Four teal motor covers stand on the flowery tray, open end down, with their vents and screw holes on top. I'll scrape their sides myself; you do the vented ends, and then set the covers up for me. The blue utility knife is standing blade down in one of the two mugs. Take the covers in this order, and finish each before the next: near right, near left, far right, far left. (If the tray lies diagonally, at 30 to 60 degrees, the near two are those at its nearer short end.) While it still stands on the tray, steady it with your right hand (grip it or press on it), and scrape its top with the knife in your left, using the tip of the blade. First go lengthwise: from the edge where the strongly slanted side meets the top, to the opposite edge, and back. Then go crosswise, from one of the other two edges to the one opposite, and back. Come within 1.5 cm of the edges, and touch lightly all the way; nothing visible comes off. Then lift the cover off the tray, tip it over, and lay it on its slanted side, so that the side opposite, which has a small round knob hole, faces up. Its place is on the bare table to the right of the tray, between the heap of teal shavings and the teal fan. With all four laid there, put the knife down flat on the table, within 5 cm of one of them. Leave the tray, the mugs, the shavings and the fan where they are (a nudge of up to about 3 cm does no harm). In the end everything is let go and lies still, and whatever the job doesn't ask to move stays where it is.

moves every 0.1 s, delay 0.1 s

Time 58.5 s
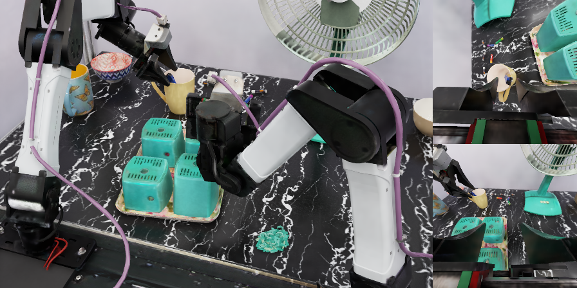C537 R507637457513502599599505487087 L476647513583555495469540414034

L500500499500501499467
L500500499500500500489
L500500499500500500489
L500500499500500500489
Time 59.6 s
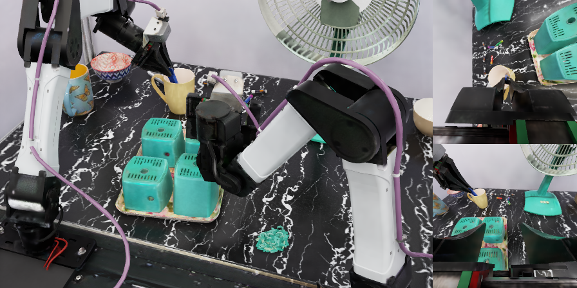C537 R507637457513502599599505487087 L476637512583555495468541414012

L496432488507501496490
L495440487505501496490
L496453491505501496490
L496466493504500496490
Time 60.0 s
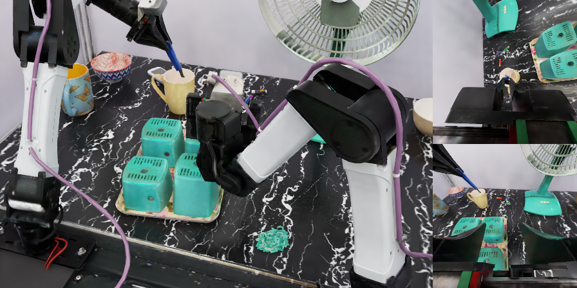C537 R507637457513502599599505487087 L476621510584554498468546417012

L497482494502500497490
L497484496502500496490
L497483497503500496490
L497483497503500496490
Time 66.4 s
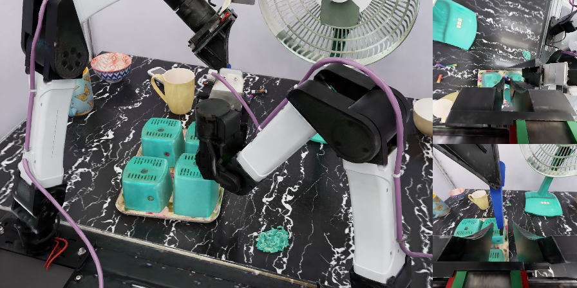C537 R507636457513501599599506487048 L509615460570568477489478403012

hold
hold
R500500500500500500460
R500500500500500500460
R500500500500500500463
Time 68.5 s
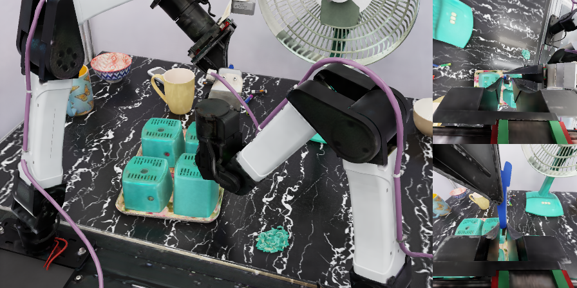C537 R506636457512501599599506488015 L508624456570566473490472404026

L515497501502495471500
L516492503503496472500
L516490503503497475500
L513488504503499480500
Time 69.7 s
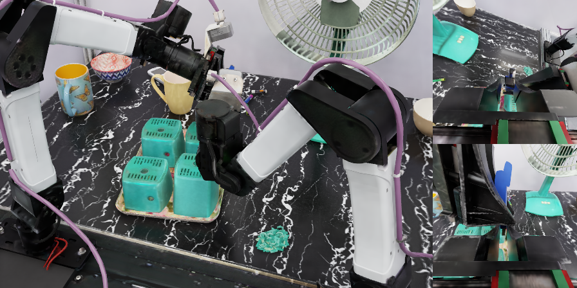C537 R506636457512501599599506488015 L513630456592535481488477403026

L499492498501500495500
L498493497501500496500
L497494497501500497500
L497493498501500497500
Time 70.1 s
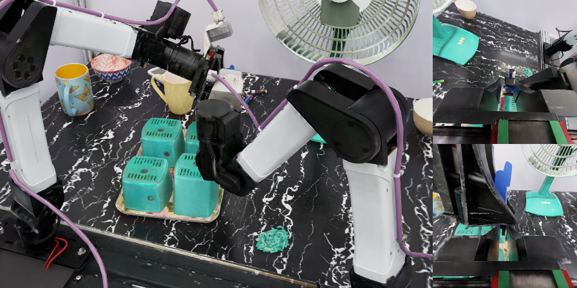C537 R506636457512501599599506488015 L514630455592533481488477403026

L498494499
L499498500
hold
L500503500
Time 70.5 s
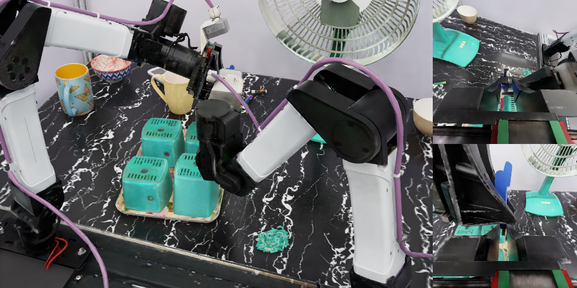C537 R506636457512501599599506488015 L513628455593530481487479403026

L500502501
L500502501
L500502501
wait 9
L500501500499500501473
L500501501500500500473
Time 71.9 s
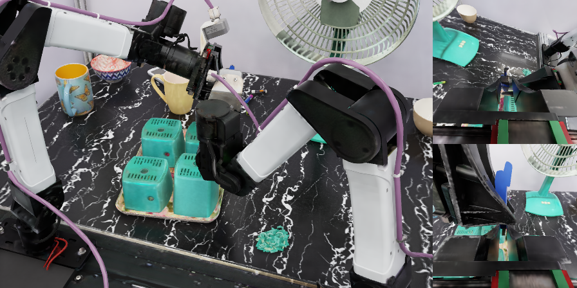C537 R506636457512501599599506488015 L513628455593531481488479403014

L501501501500500500482
L501500498499501500490
L501500498499501500490
L501500498499501500490
L501500498
L501500498
R500499500501500500516 L501500498
R499499500501500500516
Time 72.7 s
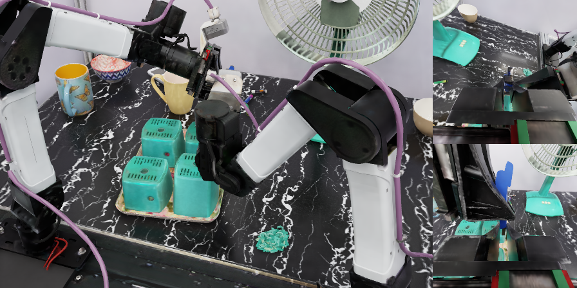C537 R506636456512501599599506488021 L513629455593531481488478403011

R499499500501500500515
L501497500
L501495501
R501502500 L501495501
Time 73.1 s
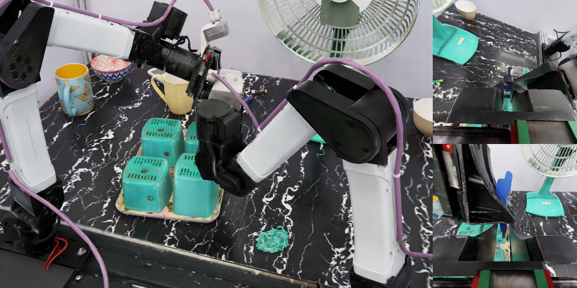C537 R506635457512500599599508488030 L513630455593532480488476404011

R501503500 L501495501
R499503490499500499540 L501495501
R498502481499500499540 L501495501
R498501469497501500540 L488492502501499499490
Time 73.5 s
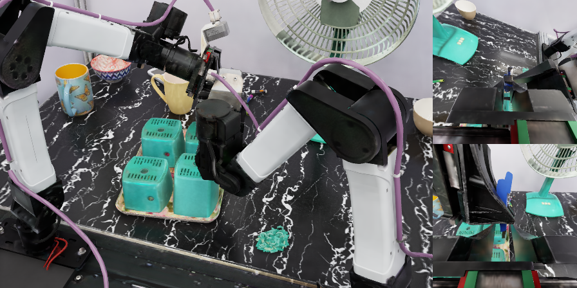C537 R505636455511500599599507489070 L513630455593532480488476404011

R499500460496502500519 L475489502499497499490
R501499461495502500515 L462488496497495499490
R503500467494502500506 L452491491494492500490
R505507474492502498500 L450499482491492501490
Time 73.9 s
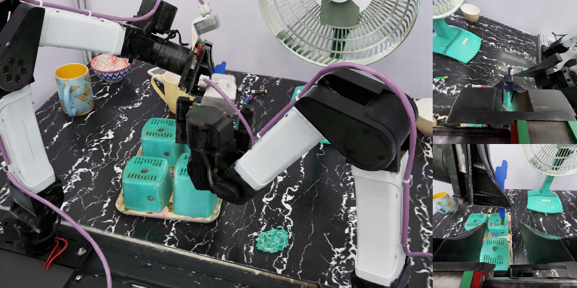C537 R501632446510502600599509490086 L503624456595529486493476403011

R504514478490501496500 L453510476488492503490
R502517479490500496500 L455517473485491503490
R499515481490500497500 L456522471484490503490
R500510485493500498500 L468519477487493503490
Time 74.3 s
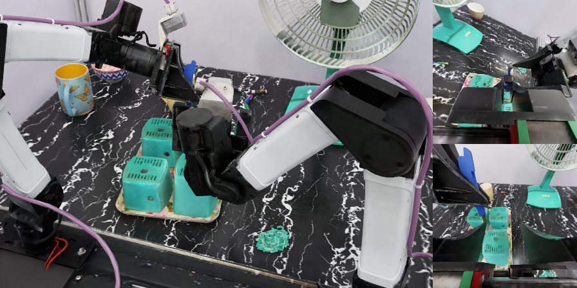C537 R500636441509509599599505491086 L492625450596528492501469405011

R497508485492500499500 L471519477487492502490
R495507484492499499500 L471522476487492502490
R496503486493499500500 L475525479487493502490
R494505483492499500500 L483517486491495502490
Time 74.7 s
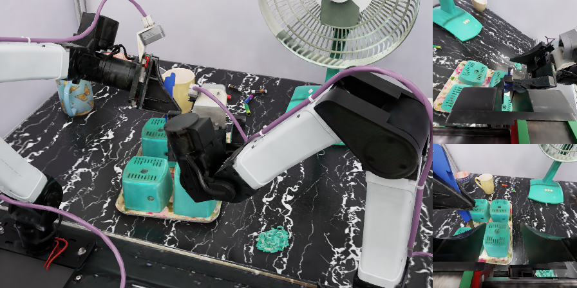C537 R497639438507516599600503493086 L483628444596528498509461408011

R494508482490498499500 L494511493494499501490
R490511479488498499500 L496513496494499502490
R490513477487497498500 L496513496494499502490
R495512481489498498500 L496514496494499502490
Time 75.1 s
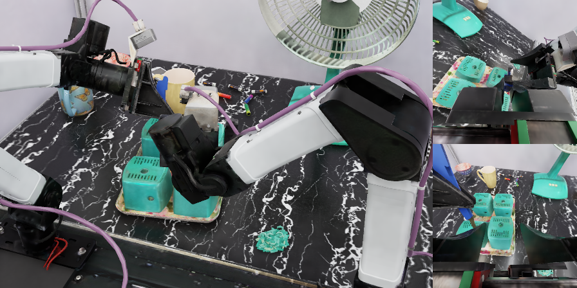C537 R493640434504523597600503495086 L483628443596527498509460409011

R498517484490498497500 L497512497495499502490
R500519487491499497500 L498508498497500502490
R498518489492499498500 L499504499
R497516490493499498500 L499502500
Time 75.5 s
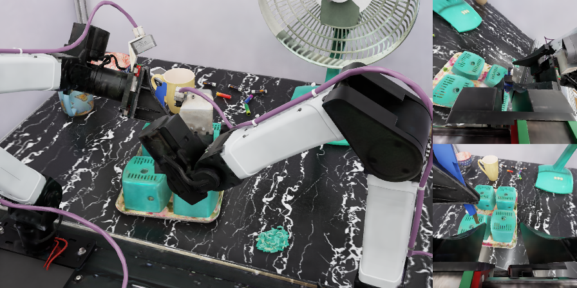C537 R492643432503530595600502496086 L482631442596529497511456411011

R498516493495499498500
R500516495496500498500
R501516497496500498500
R501516497497500498500 L501498501
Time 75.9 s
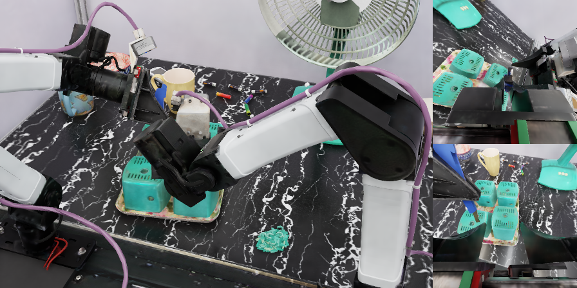C537 R491646431503533594600501497086 L482631442596529497511455411011

R501513498497500498500 L501498501
R502510498 L501498501
R502507498 L501498501
R502505498 L501498501
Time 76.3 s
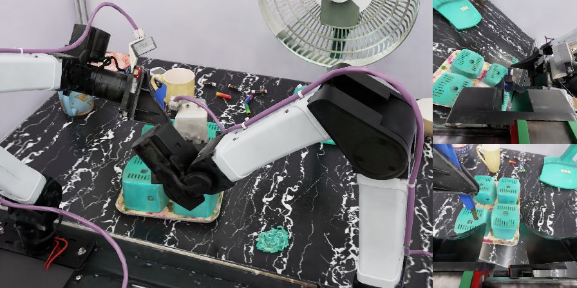C537 R490649431502534594600500498086 L482631442596529497511456411011

R503504498 L501498501
R503504498 L501498501
R503504498 L501498501
R503504498 L501498501
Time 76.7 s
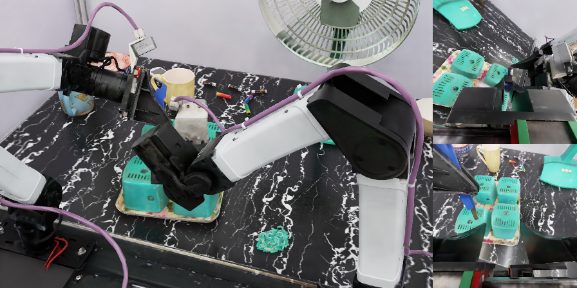C537 R490649431502535594600501497086 L482631442596529497511456411011

R503504499 L501498501
R502503499 L501498501
R502502499 L501498501
L501498501
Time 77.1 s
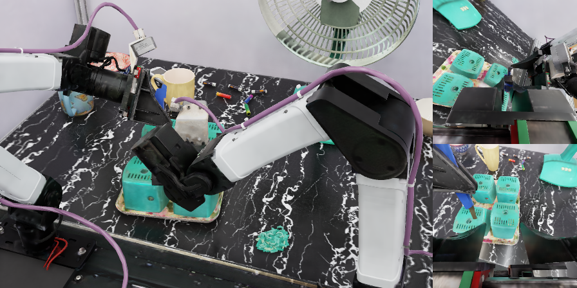C537 R491650431503535593600500497086 L482631442596529497511456411011

L500498501
L500498501
hold
hold
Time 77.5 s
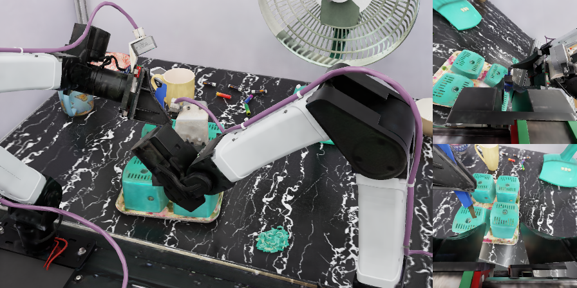C537 R491650431503535593600499497086 L482631442596529497511456411011

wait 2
R500505501501504501500 L508500502500502498490
R500511503501508503500 L515499505500505496490
R504519503501510502500 L523501507500507495490
R507520504501511500500 L526500505499508494490
R509514503502510500500 L523498503499507494490
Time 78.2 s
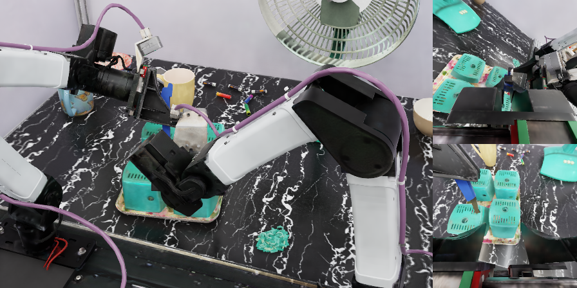C537 R491656431508538592600500492086 L486633444596527493505456410011

R504508505503509500500 L519497500500506495490
R500503507504509500500 L515498498500505495490
R498502508504508500500 L513500496500504496490
R499501507504507499500 L510502496499503497490
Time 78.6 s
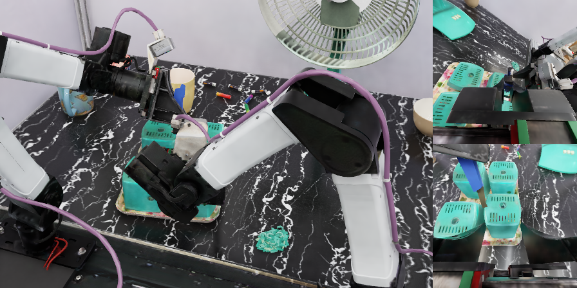C537 R491661431513538591599500486086 L492633445597523487498458409011

R502498504504505499500 L506506494497502498490
R503495504504504499500 L503509491496501500490
R503493503504503499500 L501513489496501500490
R503492503504503499500 L499516487495501501490
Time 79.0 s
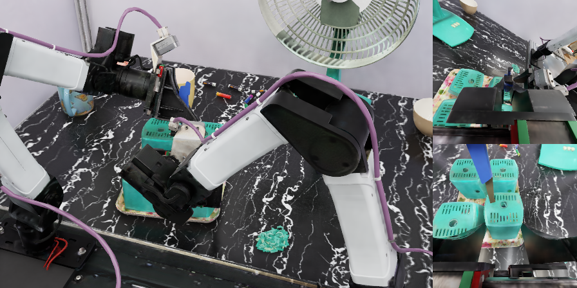C537 R491662432515538591599500484086 L494632445597520486495461408011

R503493503504503499500 L498515489495500502490
R503493503504503499500 L498512491495500502490
R502493503503503499500 L498510492495500502490
R501495502 L498510493495499502490
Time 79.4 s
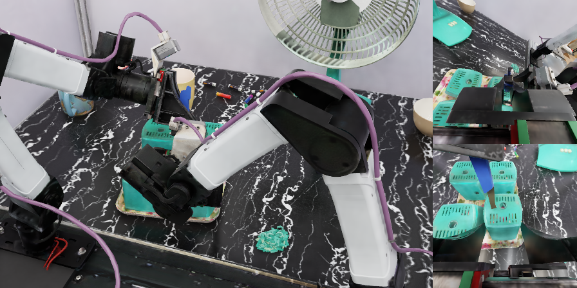C537 R491661432516536592598500483086 L494633444597519485494461408011

R500497501 L498510493495499502490
L497511493494499502490
R501503499 L498509494495499502490
R500502499 L499505497497499501490
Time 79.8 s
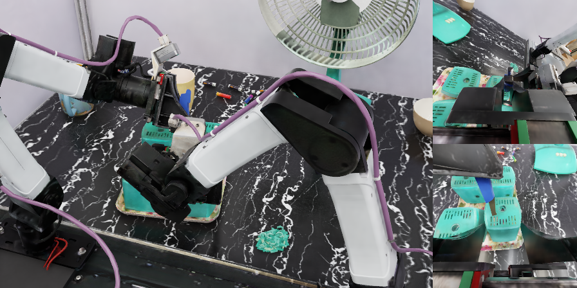C537 R491660433518535592598499481086 L493636442597520485495456410011

hold
hold
hold
hold
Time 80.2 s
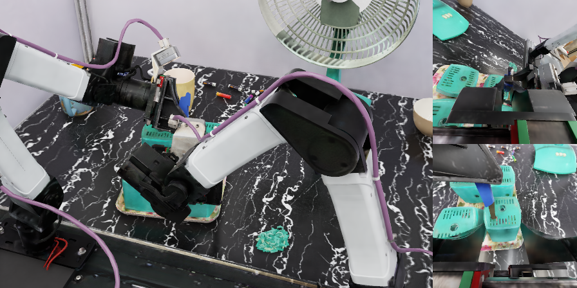C537 R491660433518535592598499481086 L493636442597520484495456411011

R499501499500499501460
R499501499500499501460
R500501500500499500460
R500501500500499500460
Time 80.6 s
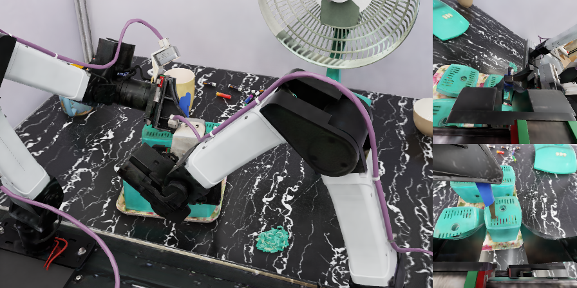C537 R491660433518535592598499481082 L493636442597520485495456411011

R500501500500499500460
hold
hold
hold
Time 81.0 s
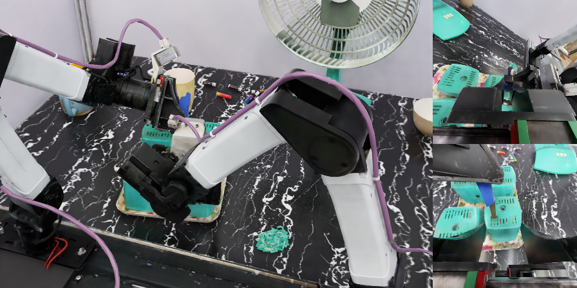C537 R491660433518535592598499482082 L493636442597520485495456410011

hold
hold
R501502499 L500504498500501501490
R501503499 L500510497500502502490
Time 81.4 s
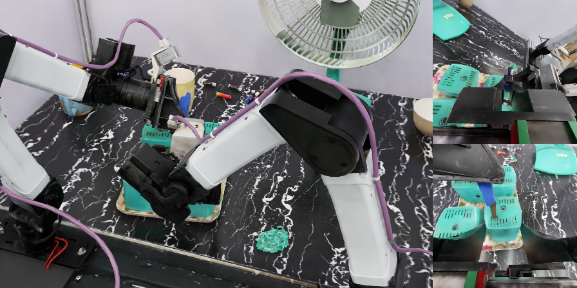C537 R491660433517534592598499482082 L493636442597520485495456410011

R501503499 L500515496499502503490
R501503499 L500519497498502504490
R501503499 L499522498497501505490
R501503499 L498522499497500505490
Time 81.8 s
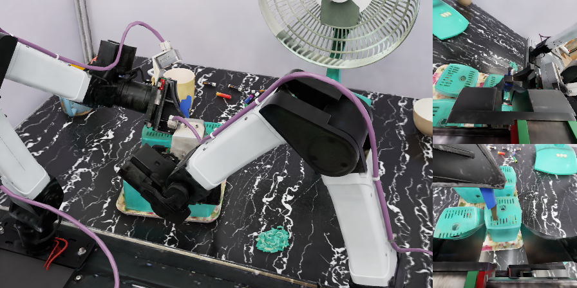C537 R491660433517534592598499482082 L494639441596522484495456411011

R501503499 L497521499497499505490
R501503499 L497519500497499505490
R501502499 L496521500497499506490
R501502499 L496524500497499507490
R501502499 L496525500497498507490
R501502499 L496524500496498507490
R501502499 L496524499496498507490
R501502499 L496524499496499507490
R501502499 L496524499496499507490
R501502499 L496524499496499507490
R501502499 L496524499496499507490
R501502499 L496524499496499507490
R501502499 L496524499496499507490
R500502499 L495524495495499507490
R500502499 L494524491494500507490
R501502499 L493524489493500507490
R501502499 L492524486492501508490
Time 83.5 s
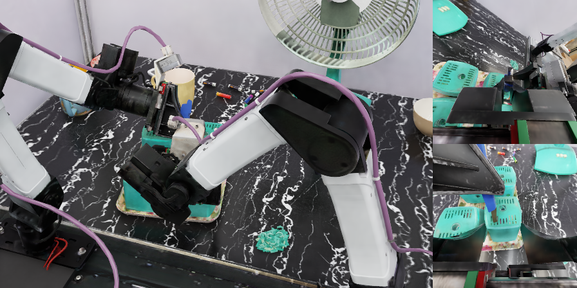C537 R491660433517534592598499482082 L494640441596522484495456411011

R501502499 L492525484491501508490
R500502499 L492525482489501509490
R501502499 L491525482489501509490
R500502499 L492526483489501509490
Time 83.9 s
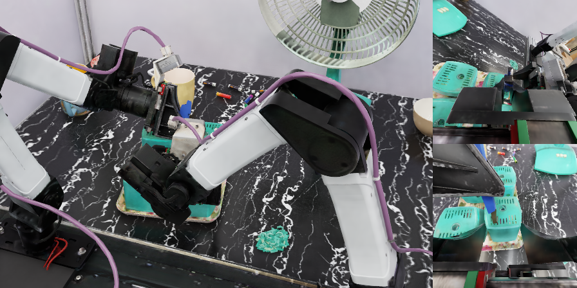C537 R491660433517534592598500482082 L493640440596522483494456410011

R500502500 L492526486489500509490
R500502500 L492525487489500509490
R500502499 L492525487489500509490
R500502499 L492526487488500509490
L492525487489500509490
L492525487489500509490
L492525487489500509490
L495523502496497507490
L498521517504494506490
L499519522504494506490
L500517526504494505490
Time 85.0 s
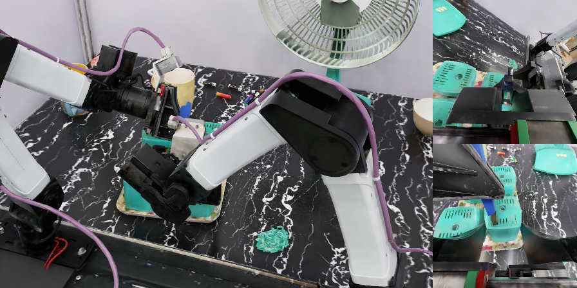C537 R491660433517534592598500482082 L493640439596522483494456410011

L501515531505494505490
L500514535505493504490
L499514538505493504490
L499515539504493504490
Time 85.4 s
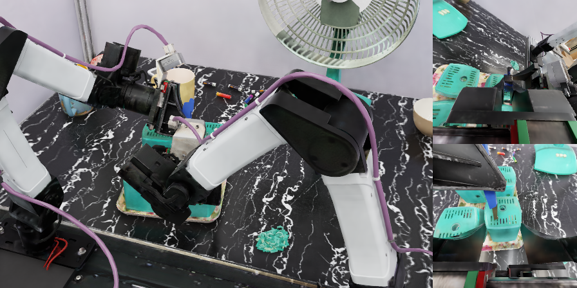C537 R491660433518534592598500481082 L495640444596521483493457410011

L499515539505493504490
L499515537504493504490
L498515531504493504490
L498516529504493505490
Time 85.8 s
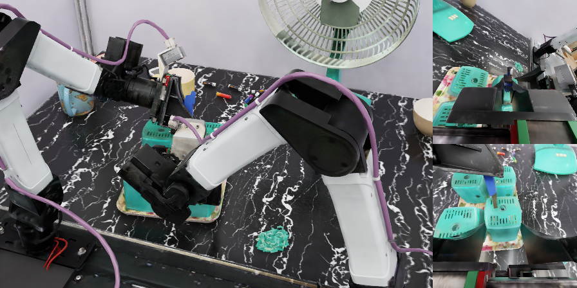C537 R491660433518534592598500481082 L495639450596521484494458410011

L498517527504492505490
L498518529504492505490
L497518528503492505490
L497519530503492506490
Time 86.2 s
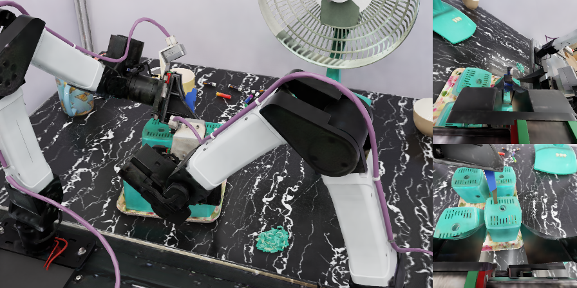C537 R491660433518534592598500481082 L496639452597521484494458409011

L497519530504492506490
L496519528504492506490
L496520523503492506490
L495520520502493506490
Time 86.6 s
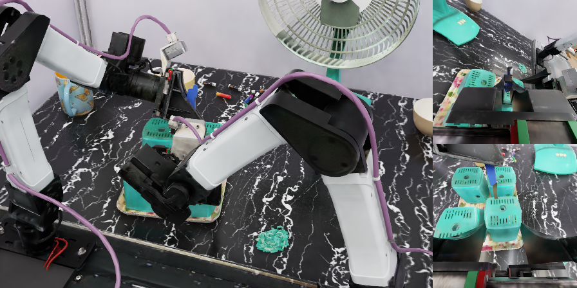C537 R491660433518534592598500481082 L496639455597521486495459409011

L495520519502493506490
L495520519502493506490
L495520519502493506490
L495520519502493506490
L495520519502493506490
L495520519502493506490
L493522506496495507490
L492525493489498508490
L491526487489498508490
L490527481489499508490
L490525474489500508490
L491524471489500509490
L492524469488500509490
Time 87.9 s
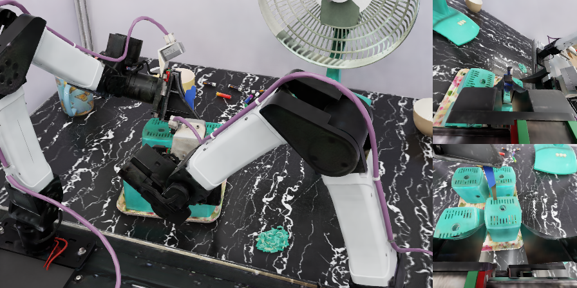C537 R491660433518534592598500481082 L495639453597520486495461408011

L492525467488501509490
L490525468488500509490
L490525471488500509490
L491525476488500509490
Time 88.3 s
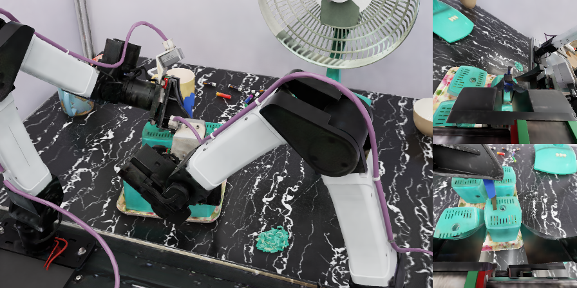C537 R491660433518534592598500481082 L494639445596521484494460408011

L492525479487500509490
L492525480487500509490
L491526479487500510490
L491526478487500510490
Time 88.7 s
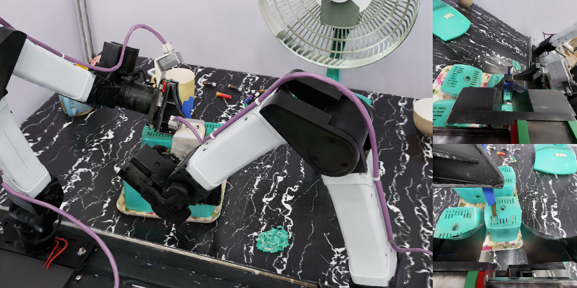C537 R491660433518534592598500481082 L494639443596521484494459409011

L491527478487500510490
L491527479488500510490
L491527481488499510490
L491527484488499510490
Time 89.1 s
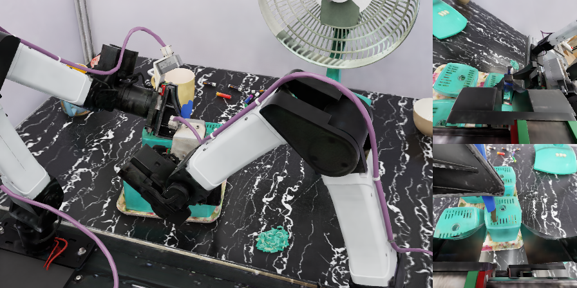C537 R491660433518534592598500481082 L494639439596522483493459409011

L492527487488499510490
L492527488488499510490
L492526489488499510490
L492526489488499510490
L492526489488499509490
L493526489488499509490
L492526489488499509490
L493525500493497508490
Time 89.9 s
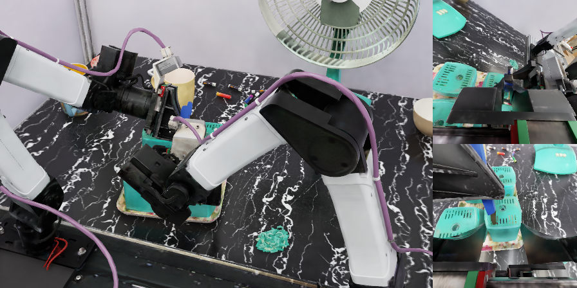C537 R491660433518534592598500481082 L494640439596522483493459409011

L493523508498495508490
L493522514501493507490
L492520516501493506490
L490518519501493505490
L490518518501494505490
L490518520502493505490
L492518518501494505490
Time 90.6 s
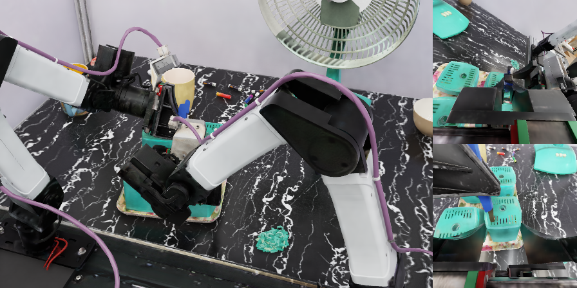C537 R491660433518534592598500481082 L492639441597521485495460409011

L491519520501494505490
L491519521501493505490
L491519523502493506490
L491519523502492506490
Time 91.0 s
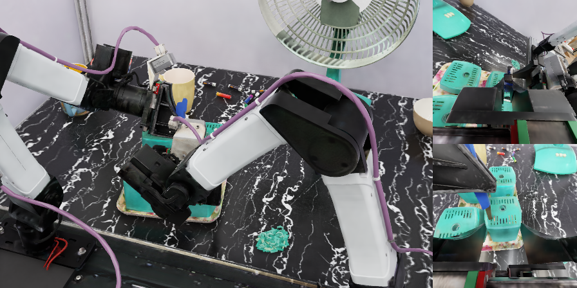C537 R491660433518534592598500481082 L491639443597520486495460409011

L492519521502493506490
L493519518502493506490
L494519516501494506490
L495519515501494506490
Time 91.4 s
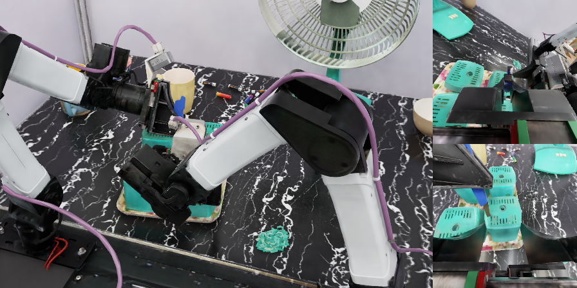C537 R491660433518534592598500481082 L491639444597520487496460408011

L495519515501494506490
L495519515501494506490
L495519515501494506490
L495519515501494506490
L497517510499495505490
L499515504496497504490
L504514503496498504490
L509514501496499504490
L516511502496500503490
L521508502497501503490
L523509503495501503490
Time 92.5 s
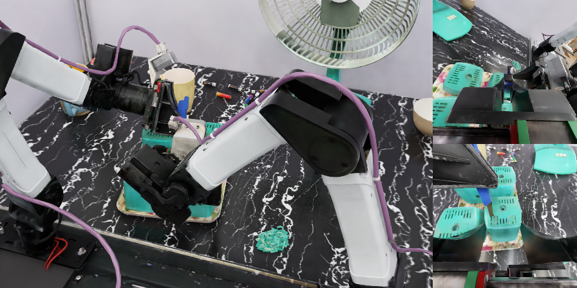C537 R491660433518534592598500481082 L494639443597519484493460409011

L523509504495500504490
L524510504495500504490
L523510503496500505490
L518510504497499505490
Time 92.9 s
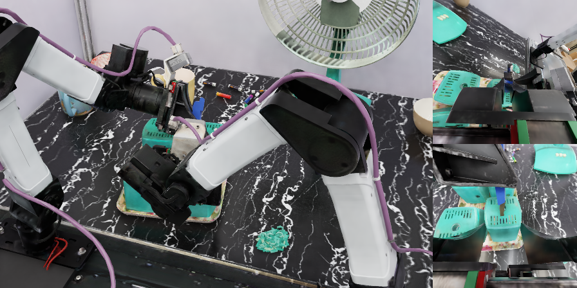C537 R491660433518534592598500481082 L501640443596520480490457410011

L514512505497499505490
L512513505497498506490
L512514505497499506490
L512515504497499506490
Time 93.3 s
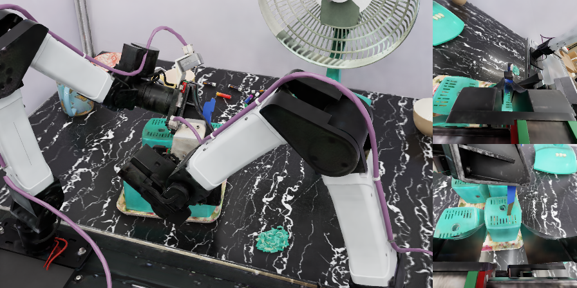C537 R491660433518534592598500481082 L504640442596521479490456411011

L510516504497499506490
L510517503497499506490
L508518503498499506490
L506517504498498506490
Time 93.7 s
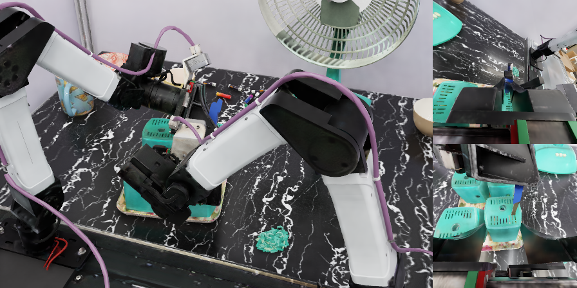C537 R491660433518534592598500481082 L507640442595521478489455411011

L504517504498498506490
L502517504498498506490
L502517505498498506490
L502517505498497506490
L502517505498497506490
L501517505498498506490
L501517505498498506490
L504517504498498506490
L507518504498498506490
